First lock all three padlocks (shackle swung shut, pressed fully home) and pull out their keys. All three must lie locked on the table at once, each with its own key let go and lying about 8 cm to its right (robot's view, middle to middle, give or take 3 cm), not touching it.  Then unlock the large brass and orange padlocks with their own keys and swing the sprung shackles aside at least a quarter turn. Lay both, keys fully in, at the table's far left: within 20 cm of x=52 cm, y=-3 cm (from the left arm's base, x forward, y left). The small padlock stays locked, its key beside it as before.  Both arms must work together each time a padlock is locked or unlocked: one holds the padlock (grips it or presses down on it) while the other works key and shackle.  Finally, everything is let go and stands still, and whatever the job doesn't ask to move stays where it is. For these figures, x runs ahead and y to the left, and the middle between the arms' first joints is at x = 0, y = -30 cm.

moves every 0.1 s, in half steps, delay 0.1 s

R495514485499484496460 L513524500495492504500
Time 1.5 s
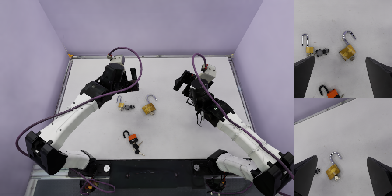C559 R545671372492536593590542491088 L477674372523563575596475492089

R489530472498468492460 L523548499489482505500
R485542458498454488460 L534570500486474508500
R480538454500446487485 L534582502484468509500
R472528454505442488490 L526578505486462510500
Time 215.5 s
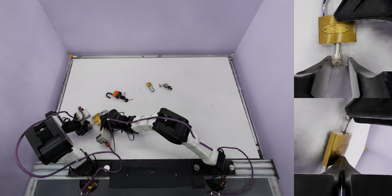C559 R431733355417551521450414511000 L421732346560560552563505422030

R507518494496498495500
R507518494496498495500
R507518494496498495500
R507518494496498495500
R507518494496498495500
R507518494496498495500
R507518494496498495500
R507518494496500495500
R507520494496498495500 L501500504502498499490
R506522492496498495500 L503498510503496497490
R505526490496498495500 L507498515503496497490
R507530488496498495500 L508498519503494495490
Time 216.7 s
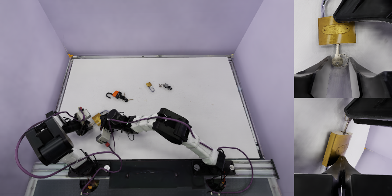C559 R431733355417551521450414511000 L421732346560560553563506423030

R506532486496498495500 L510498520503494495490
R506534486496498493500 L513498521503496495490
R508536485496498493500 L508498519
R508536485496500493500 L510498518
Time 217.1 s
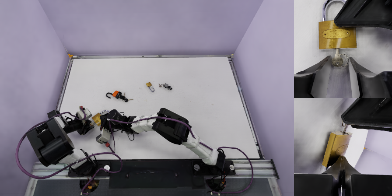C559 R431733355416550521451414511000 L422732348560559554564506423030

R508536485495500491500 L511498516
R508536485495500491500 L511498516
R508536485495500491500 L510496512502500499490
R508536485495498491500 L509498508
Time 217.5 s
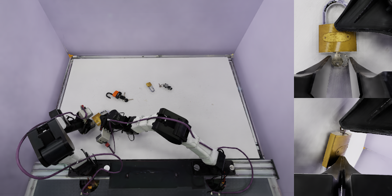C559 R431733355416550522452413511000 L423732349559559555565505424029

R510536484495498489500 L509498508
R510536484495498489500 L508498506
R510536484495498489500 L508498506
R510536484495498489500 L508498506
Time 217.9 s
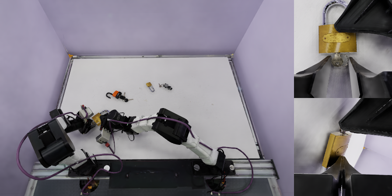C559 R431733355416550522452413511000 L424732349559560555565506424029

R510536484495498489500 L508498506
R510536484495498489500 L506498505
R510536484495498489500 L506498505
R510536484495498489500 L505498503
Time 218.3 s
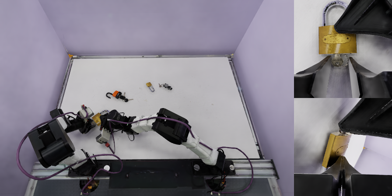C559 R431733355416550522452413511000 L424732349559559555565506424029

R510536484495498489500 L503498503
R510536484495498489500 L503498503
R510536484495498489500 L503498503
R510536484495498489500 L503498503
R510536484495498489500 L503498503
R510536484495498489500 L503498503
R510536484495498489500 L503498503
R510534484495498489500 L500498506507502504490
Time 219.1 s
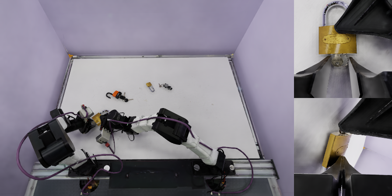C559 R431733355416550522452413511000 L424732350559559555565505424030

R510534484495498489500 L495496512516502510490
R510534484495498489500 L492496515522502516490
R508532485495498489500 L486496517525500522490
R508532485495498489500 L486494515528498525490
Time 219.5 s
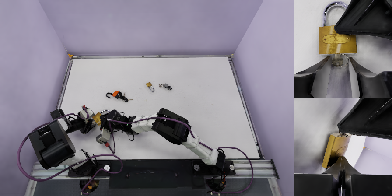C559 R431733355416550522452413511000 L424732350558558557564511424030

R509530487495498489500 L486494515530498531490
R509528487493496490500 L485494513533496534490
R509528487493496490500 L485492513534496536490
R509526489493496490500 L483492513533496534490
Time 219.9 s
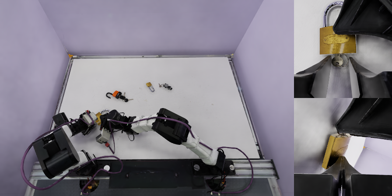C559 R431733355416550523452413511000 L425732350551556565562528427030

R509524489495496489500 L483490513533494534490
R509524489493496490500 L486494510525496528490
R510524491493496490500 L487498506520496523490
R510524491493498490500 L489502503512496519490
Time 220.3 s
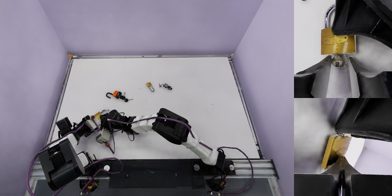C559 R431732355416549523452413511000 L426731349545552573558544432029

R510524491493496490500 L491504498509496516490
R510524491493496490500 L494508495507496515490
R510524491493496490500 L494510495503496511490
R510524491493496490500 L493510496500496508490
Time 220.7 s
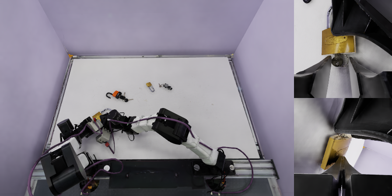C559 R431732355416549523452413511000 L426731349543550576556551435029

R510524491493496490500 L493510496497496505490
R509524489493496490500 L493508496497496505490
R509524489493496490500 L493508496497496505490
R510524491493496490500 L493510496497496505490
R510524491495496489500 L493510496497496505490
R509524489493496490500 L493510496497496505490
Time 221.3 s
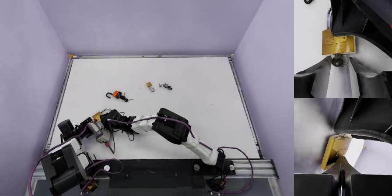C559 R431732355416549523452413511000 L426731349542549576555553435029

R509524489493496490500 L493510496497496505490
R509524489495496489500 L493508498486496494518
R509524489493496490500 L493506498476498484518
R509524489493496490500 L492502502467498474517
